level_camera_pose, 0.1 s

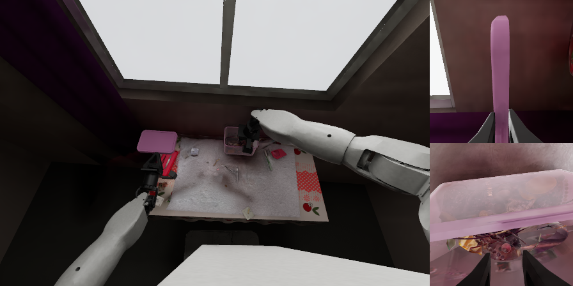R 155 787 434, -12 99 8, -98 -13 16, 27. L -258 731 320, 7 1 100, 0 100 -1, 12. Base. Head 0 62. Camera 878, 1 89 47, 100 -1 0
R539697358488599508402487516027 L436683330507501600500600499012 B500500500 E500500

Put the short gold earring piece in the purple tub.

R539688357481597514403479513028 L436683330507501600500600499000
